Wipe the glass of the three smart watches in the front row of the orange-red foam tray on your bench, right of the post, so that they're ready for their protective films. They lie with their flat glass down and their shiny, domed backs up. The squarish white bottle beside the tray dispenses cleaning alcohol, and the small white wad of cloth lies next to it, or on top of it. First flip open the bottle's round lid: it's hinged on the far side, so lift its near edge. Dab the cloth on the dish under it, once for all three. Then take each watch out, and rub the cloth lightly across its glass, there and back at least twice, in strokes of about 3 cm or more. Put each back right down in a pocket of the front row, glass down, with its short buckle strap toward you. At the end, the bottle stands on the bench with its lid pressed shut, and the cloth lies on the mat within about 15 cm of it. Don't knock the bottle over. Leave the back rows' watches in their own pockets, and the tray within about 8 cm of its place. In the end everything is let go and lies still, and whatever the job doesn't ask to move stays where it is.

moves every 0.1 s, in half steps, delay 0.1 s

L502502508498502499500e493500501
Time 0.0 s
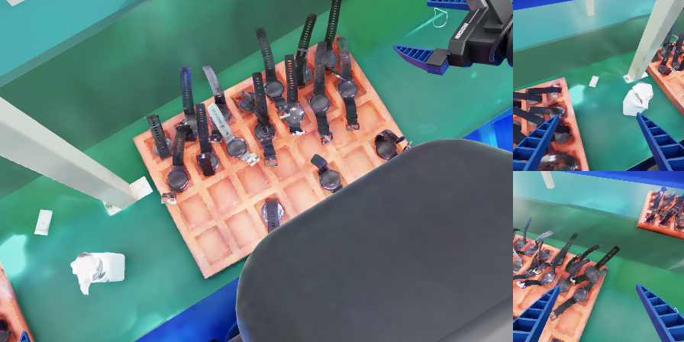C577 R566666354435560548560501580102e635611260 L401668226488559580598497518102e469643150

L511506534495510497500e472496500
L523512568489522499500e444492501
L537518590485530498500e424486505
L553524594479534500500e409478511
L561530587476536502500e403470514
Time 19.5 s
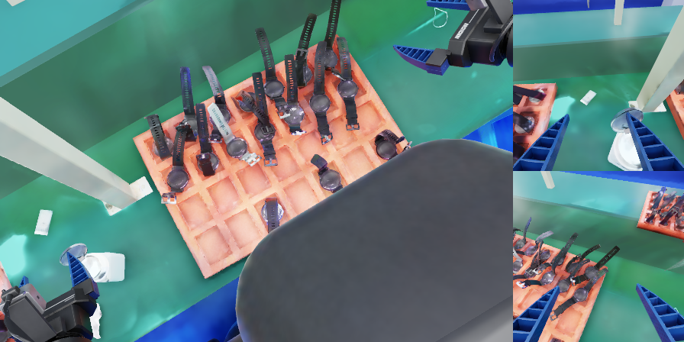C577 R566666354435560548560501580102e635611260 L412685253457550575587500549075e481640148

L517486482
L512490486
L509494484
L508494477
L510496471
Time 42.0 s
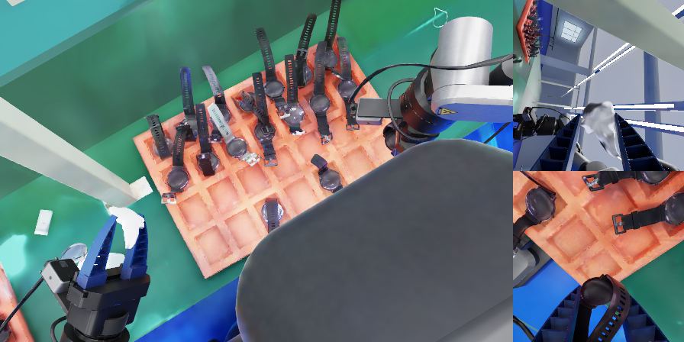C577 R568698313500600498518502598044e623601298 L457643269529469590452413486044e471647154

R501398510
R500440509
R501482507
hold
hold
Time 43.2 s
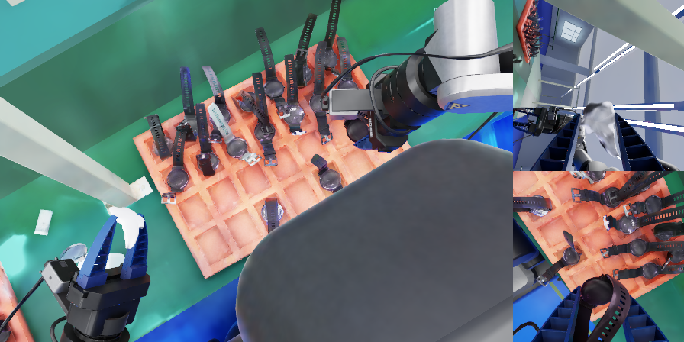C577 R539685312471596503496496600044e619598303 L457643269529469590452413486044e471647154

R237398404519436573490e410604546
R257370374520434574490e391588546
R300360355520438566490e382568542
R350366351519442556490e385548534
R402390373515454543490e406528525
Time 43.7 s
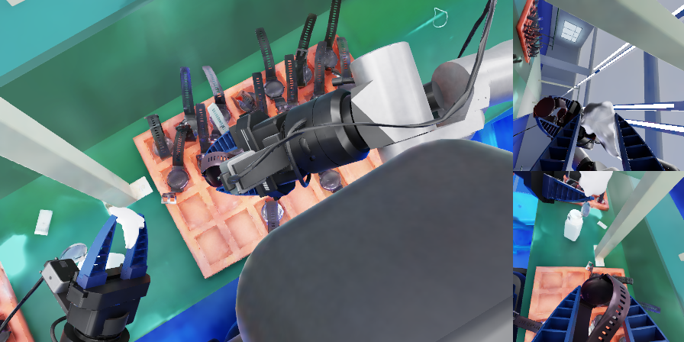C577 R476653281420558483454460579044e595621313 L457643269529469590452413486044e471647154

R448432420509474526490e439514514
R482472467504490509490e474504506
R496494491
R498500499
hold
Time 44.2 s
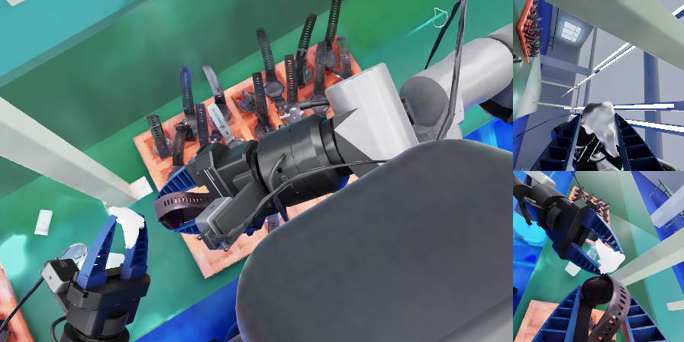C577 R469644271417550476450451572044e585624315 L457643269529469590452413486044e471647154

hold
R497502498
R492504498
R491506500
R491506500
R491506500
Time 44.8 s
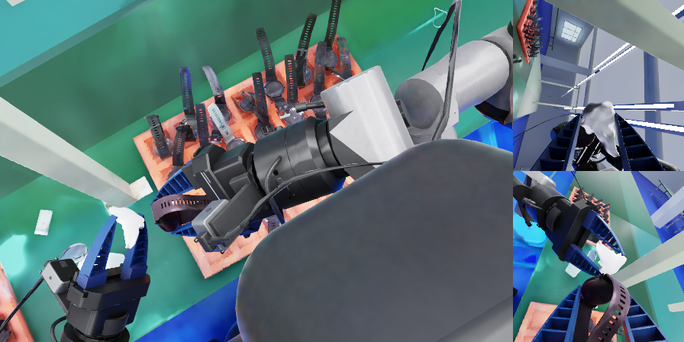C577 R468645270417550476450452572044e583625315 L457643269529469590452413486044e471647154

R491506500
R491506500
R492504498
R490504497
R489506499
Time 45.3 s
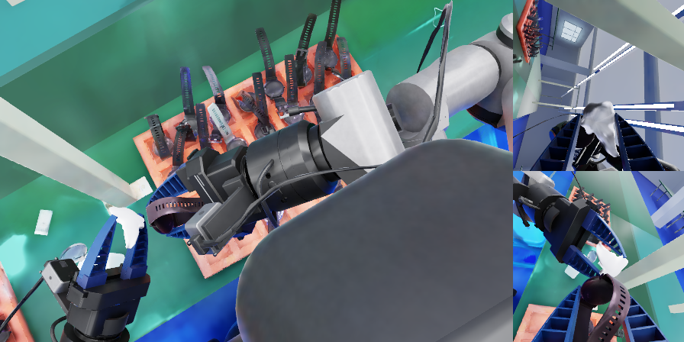C577 R466646269417550476450451572044e581627315 L457643269529469590452413486044e471647154

R493504501
R495504502
R496504500
R496504500
R496504500
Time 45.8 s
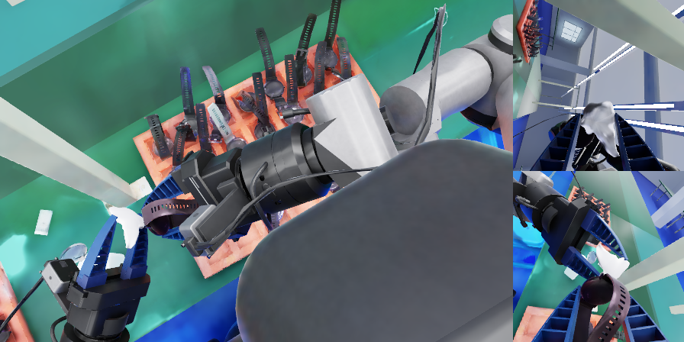C577 R465647269417550476450452572044e579628314 L457643269529469590452413486044e471647154

R493504501
R493504501
R496504500
R496504500
R494504499
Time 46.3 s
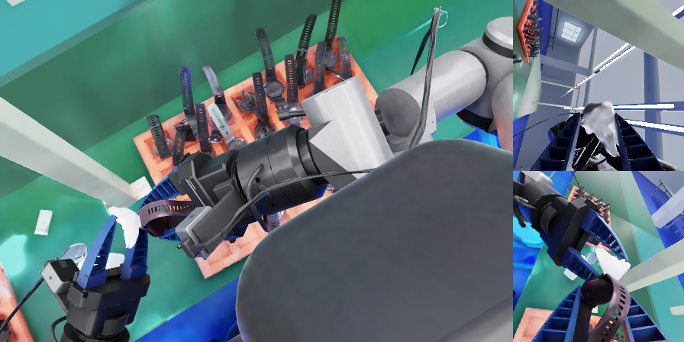C577 R463648269417550476450452572044e578629314 L457643269529469591452413486044e471647154

R500500500
R500500500 L503496499
L504496500
R502500501 L503498499
R503498502 L503498499
L503498499
hold
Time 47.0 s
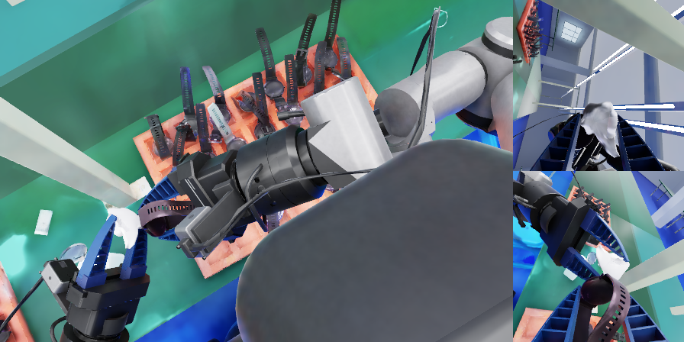C577 R463647269417550476450452572044e578629314 L457643269529469591452413486044e471647154

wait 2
L504506500
L508512502
L512522502
L516528504
R496494500 L516526504
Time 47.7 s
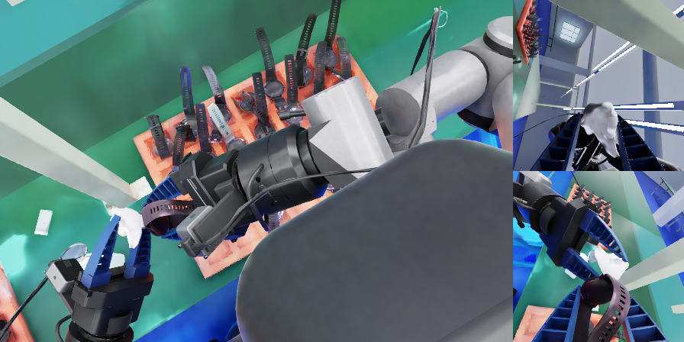C577 R464649269418552476449452572044e579628314 L458645270528468590452414484044e473647155

R494490499 L518528505
R494490499 L518528505
R494492499 L514522503
R494494499 L511518504
R496496500 L511518504
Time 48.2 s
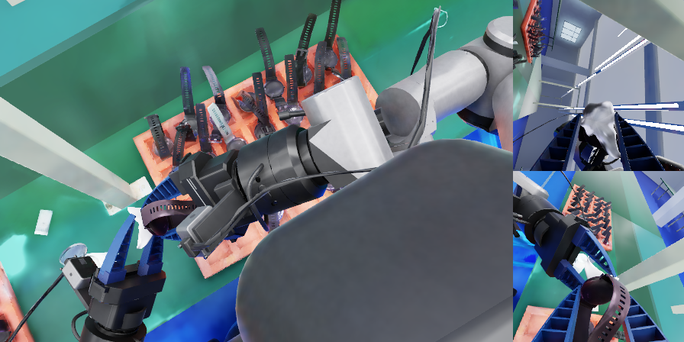C577 R464648269417551476450452572044e579628314 L461650270529469591452414485044e474649156

R498496499 L506506501
L496494500e484492491
L488482498e480488486
L485472498
R503506499 L481466496
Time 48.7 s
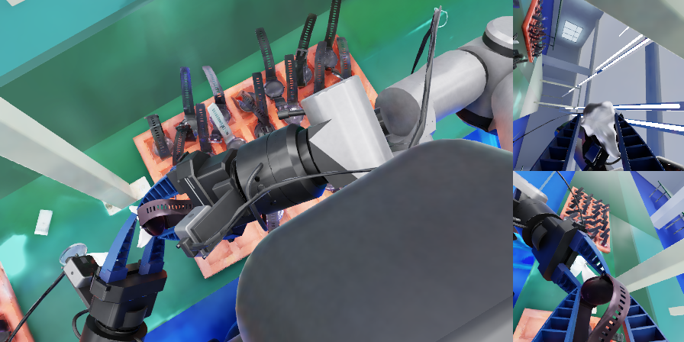C577 R463647269416549476451451572044e578628314 L461650271529470591452413486044e472648155

R504508500 L480462495
R504510500 L484468496
R504510500 L490476497
R504512500 L498492499
R504512500 L504504500
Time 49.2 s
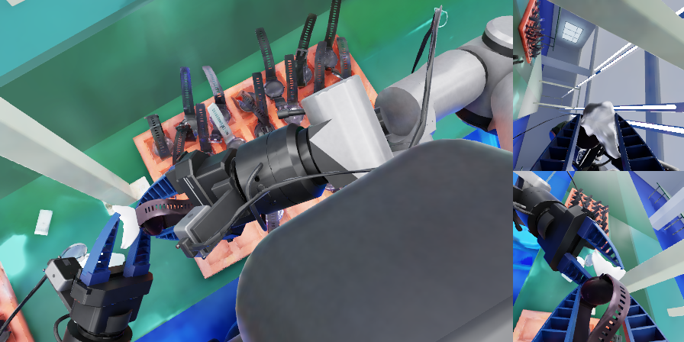C577 R463646269416549476451450572044e578628314 L458644270529470591452413486044e470646154

R504510500 L511516501
R504508500 L514522503
L514520503
L516522504
L518526505
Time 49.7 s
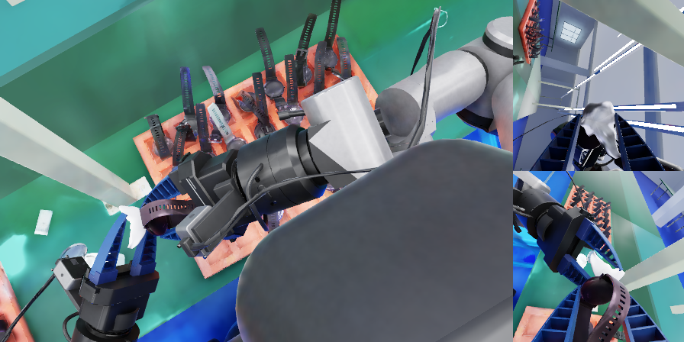C577 R464648269417551476450452572044e578629314 L460648270528469591452414485044e472648155

L516522504
L514518503
L512518502
L504506500
L497494498
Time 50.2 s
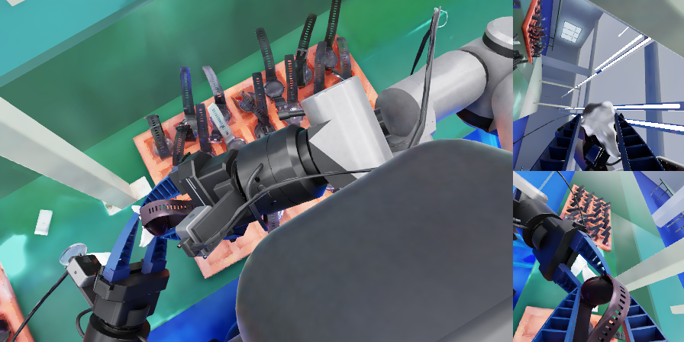C577 R464648269417551476450452572044e578629314 L462651271529469590452414485044e473649156

L488480498
L484472496
R502504501 L481466494
R502508501 L481464494
R503508502 L484468496
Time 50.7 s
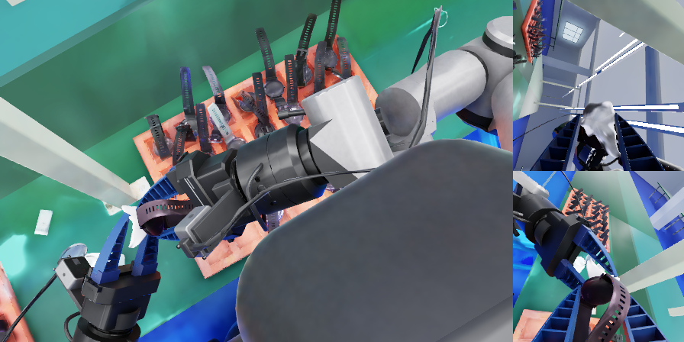C577 R463646269416549476451451572044e578628314 L459647270529470591452413486044e471647154

R503508502 L488476498
R503508502 L498492499
R503510502 L504504500
R503508502 L511516501
R502506501 L514524503
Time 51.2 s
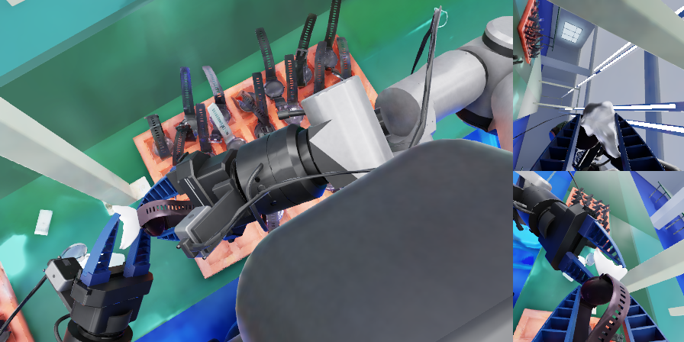C577 R463647269417550476450451572044e578628314 L458644270529469591452413486044e470646154

L513522505
L516522504
L518526505
L516522504
L512518502
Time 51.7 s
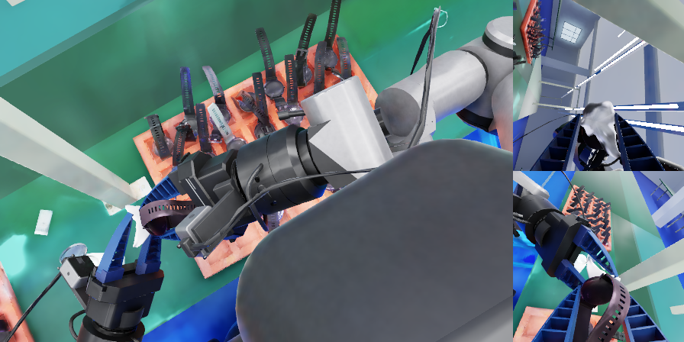C577 R464648269417551476450452572044e578628314 L461650271528469591452414485044e473648156

L512518502
L504506500
L496494500
L488480498
L484472496
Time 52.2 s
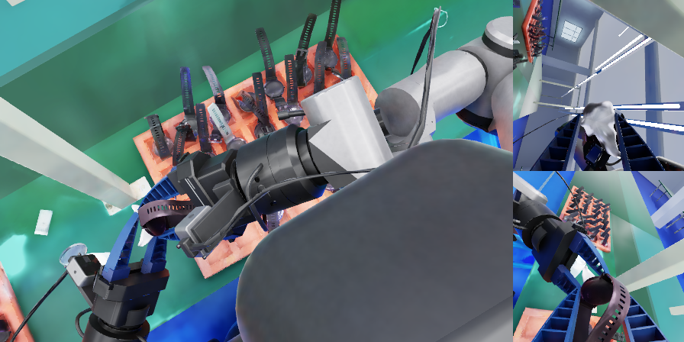C577 R463647269416550476450451572044e578629314 L462651271529469591452414486044e473648156

R503506502 L481466494
R506510501 L481462494
R506512501 L484468496
R505510503 L490476497
R505510503 L494484499
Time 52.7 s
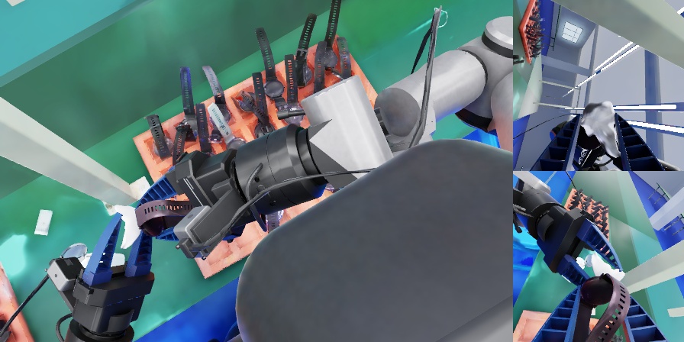C577 R463646269416548476451450572044e578629314 L458644270529470591452413486044e470646154

R505512503 L497490498
R505512503 L498494499
R505512503 L498494499
R505512503 L500500500
R505512503
R505510503
R505510503
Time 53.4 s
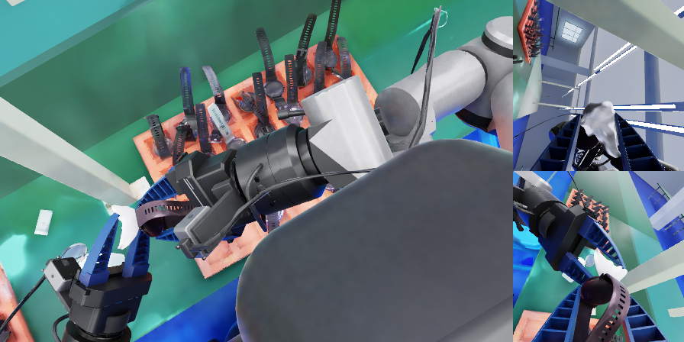C577 R463646269416549476451451572044e578629314 L458644270529469591452413486044e470646153

R503508502
R503508502
R502506501
hold
hold
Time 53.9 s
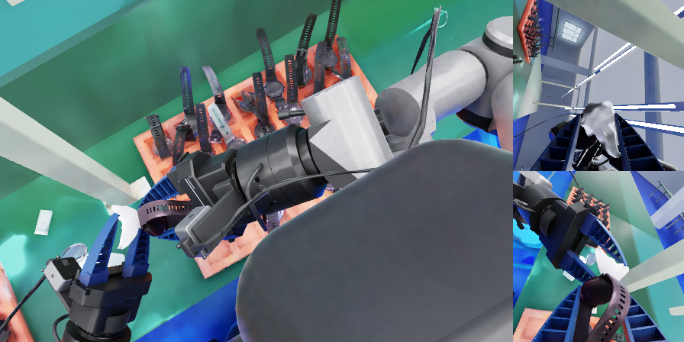C577 R463647269416550476450451572044e579628314 L458644270529469591452413486044e470646154

hold
R526488508
R551472515
R533472511 L497504501
R507484504 L497506501
R499492497 L497504501
R499492497 L497504501
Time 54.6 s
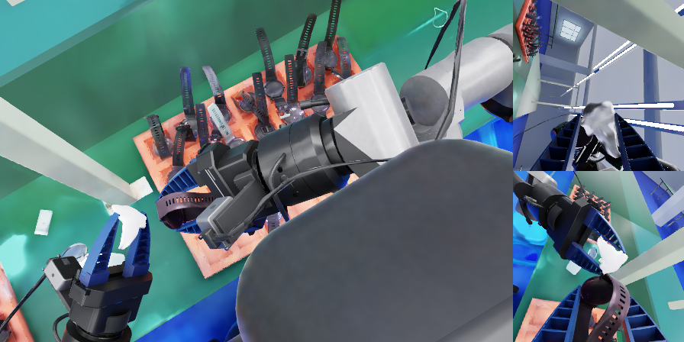C577 R470645271417551476450452572044e585624315 L458643270530468590452414485044e470646154

R499492497
R499490497
R498494499
hold
R507510516498506496490e510498499
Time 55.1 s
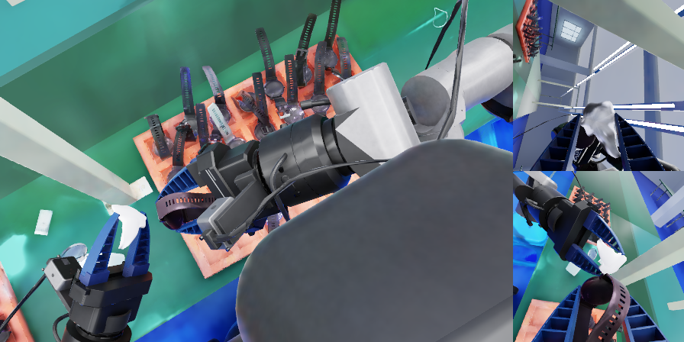C577 R470644271417550476450452572044e588623315 L458643270529469590452414486044e470646154

R533544555494520483490e539492492
R574588604487536465490e575482481
R625622640483552449490e603466468
R679640651480562438490e615446459
R724634636479564431490e613426454
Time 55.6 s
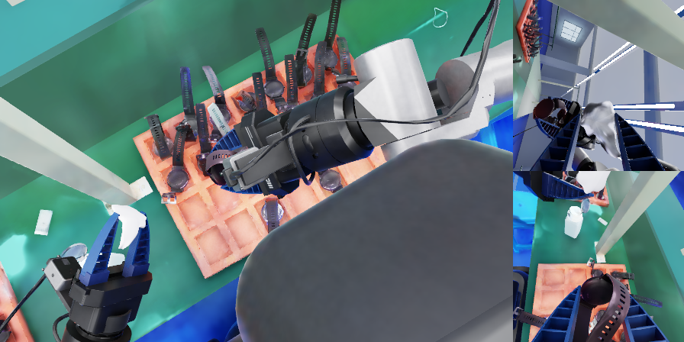C577 R494667296434575495467477591044e603615310 L458643270529469590452414486044e470646154

R756616608480564426490e597406454
R762582577483560428490e576394458
R748548548486552435490e552394465
R710520527489540443490e530404476
R659504512491530456490e512426486
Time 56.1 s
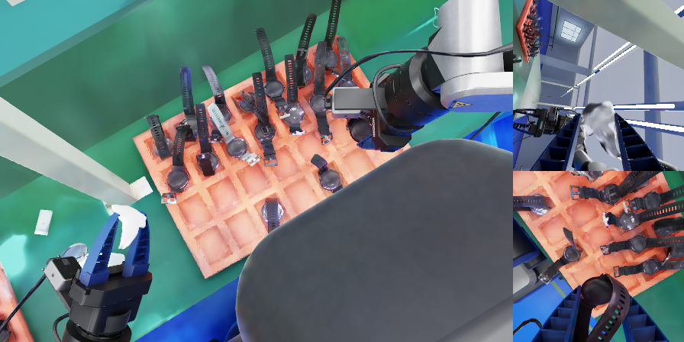C577 R557685314489599501509500600044e622594301 L458643270529469590452414486044e470646154

R593496506496516475490e504456493
R537498503500506488490e501482498
R509500500
hold
hold
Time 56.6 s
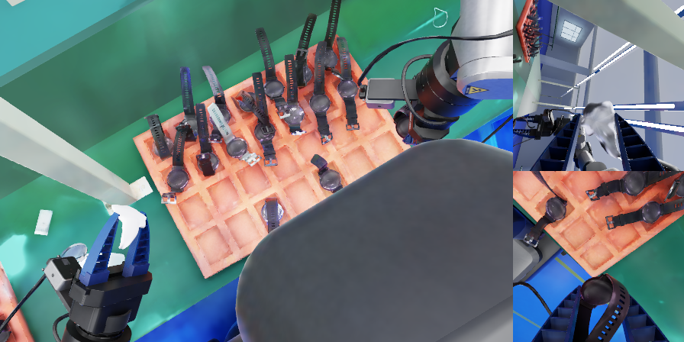C577 R568685315500600500517500599044e623587299 L458643270529469590452414486044e470646154

hold
R502512504e501510498
R504544514501504503490e505544496
R505586516500506504490e509584489
R505616503e502612485
R500626484496500500490e490616481
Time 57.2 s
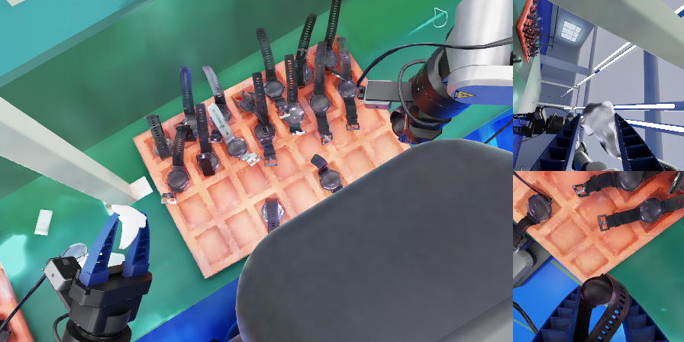C577 R569697318499600502518498598044e623596298 L458643270529469590452414486044e470646154

R494612474e485600482
R492574473497498498490e486564488
R494530485e491528495
R497506498
hold
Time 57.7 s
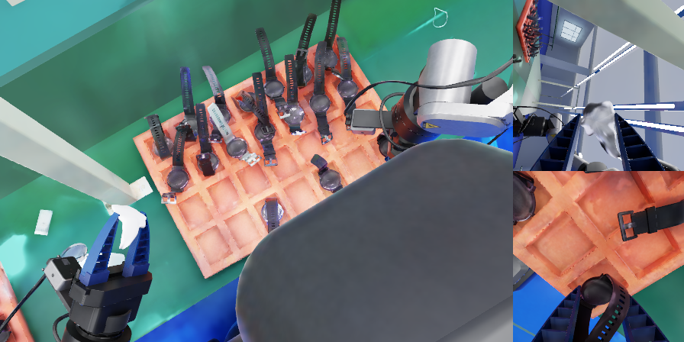C577 R569716314500600500517500599044e621615295 L458643270529469590452414486044e470646154

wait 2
R497504501
R497508501
R500510500
R501510498
R498510499
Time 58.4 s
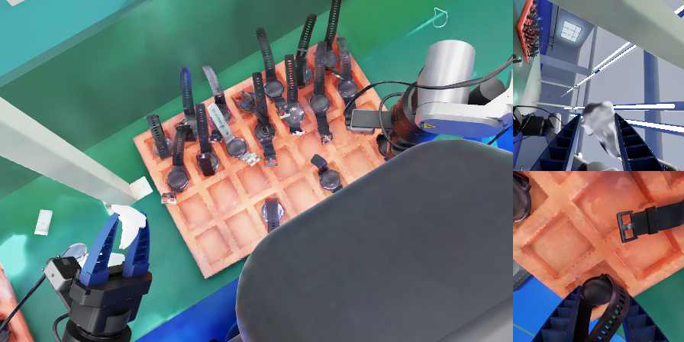C577 R569717315500600500517500599044e621616295 L458643270529469590452414486044e470646154

R499510497e496498507
R498508499e495494509
R502508501
R502508501
R501506498
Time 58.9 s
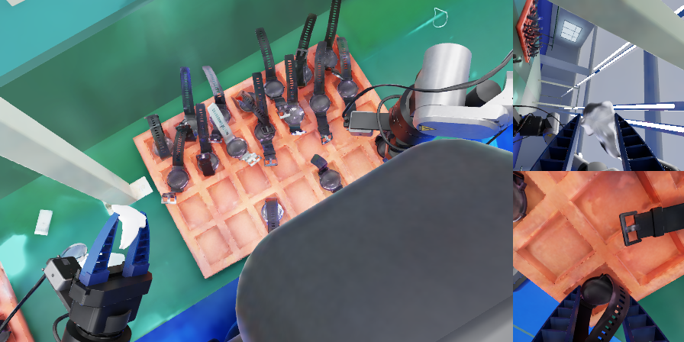C577 R569719315500600500517500599044e620616296 L458643270529469590452414486044e470646154

R499506497
R499504497
hold
hold
hold
R500500500500500500514
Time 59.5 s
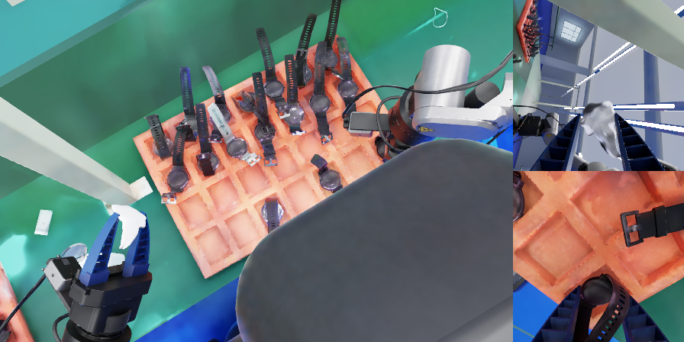C577 R569720314500600500517500599044e620616295 L458643270529469590452414486044e470646154

R500500500500500500507
R500500500500500500505
hold
hold
hold
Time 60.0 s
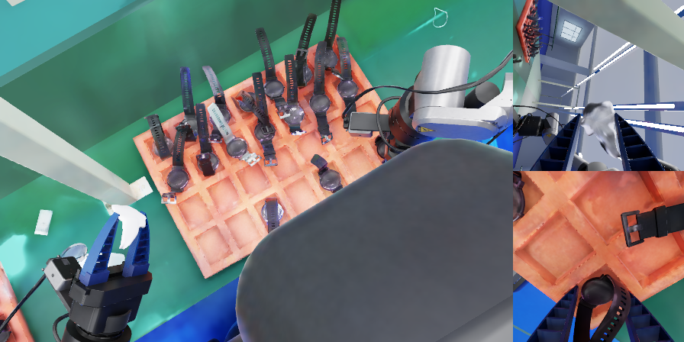C577 R569720314500600500517500599052e620615296 L458643270529469590452413486044e470646154

hold
R500486500
R500470500
R499436502
R499410502
R500398504
R500398504
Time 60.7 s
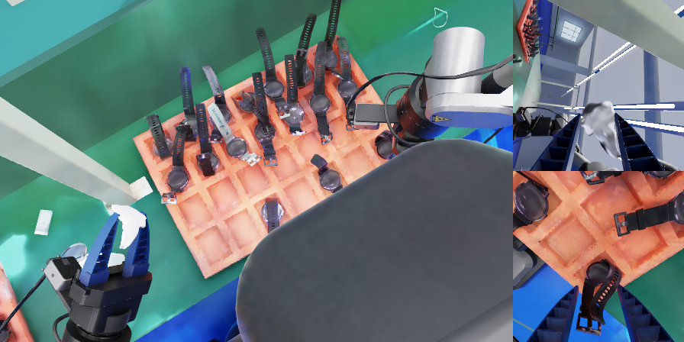C577 R568703314500600499518501598052e622602298 L458643270529469590452413486044e470646154

R502398505e498386515
R502400505e490372510
R502440508
R502482505
hold
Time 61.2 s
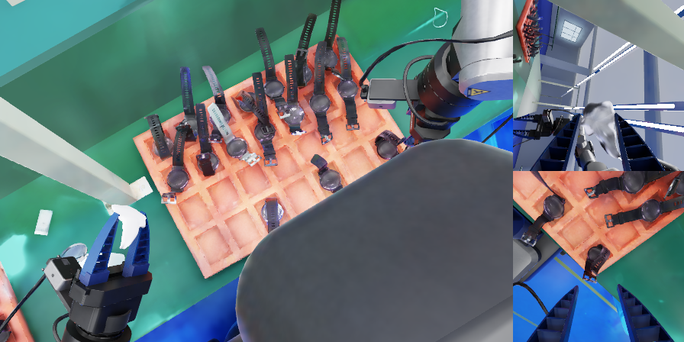C577 R569685315500600501517499599052e622582300 L458643270529469590452413486044e470646154

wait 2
R497500498e500500500
R489502496498502503500e498506503
R476504489497504505500e497516505
R466504483497508505500e494526510
R453504478496506507500e488530516
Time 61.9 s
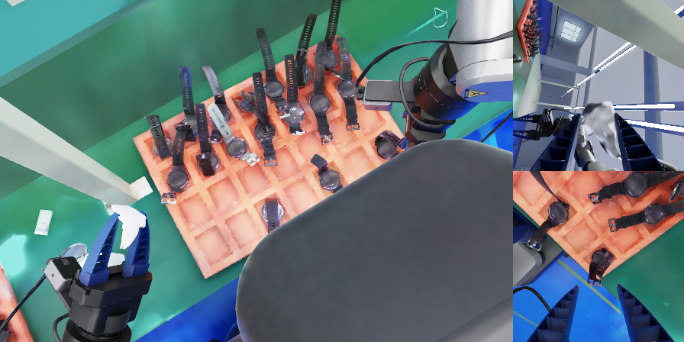C577 R566686313498600499520501598052e621584301 L458643270529469590452413486044e470646154

R443506475495504509500e482534524
R438504472494502506500e474536529
R435502468495500504500e466534536
R434498467497498505500e458528538
R440496468498494503500e452522540
